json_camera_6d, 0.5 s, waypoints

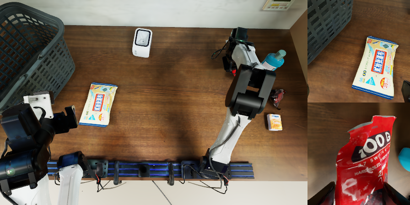R 404 -175 920, 46 12 88, 88 -19 -44, 44. L -312 29 615, -14 -43 89, 98 -16 7, 95. Camera 843, 1 -37 -93
{"right": {"position": [0.404, -0.175, 0.920], "rotation": [-0.110, -0.974, 0.196, 0.879, -0.187, -0.438], "gripper": 0.044}, "left": {"position": [-0.312, 0.029, 0.615], "rotation": [-0.115, -0.886, -0.450, 0.984, -0.164, 0.071], "gripper": 0.095}}

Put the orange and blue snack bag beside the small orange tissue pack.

{"right": {"position": [0.404, -0.174, 0.921], "rotation": [-0.110, -0.974, 0.199, 0.879, -0.188, -0.437], "gripper": 0.096}, "left": {"position": [-0.312, 0.028, 0.615], "rotation": [-0.113, -0.885, -0.451, 0.984, -0.162, 0.071], "gripper": 0.096}}
